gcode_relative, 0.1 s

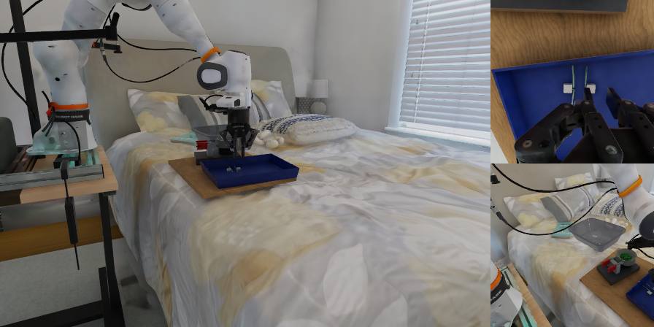R 543 -271 86, 1 2 -100, 99 -13 1, 25. Camera 164 -1309 344, 35 90 -25, 93 -36 0

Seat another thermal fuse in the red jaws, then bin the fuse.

G91 G1 X0.5 Y0.2 Z-0.6 A0.0 B0.0 C0.0 S24.5
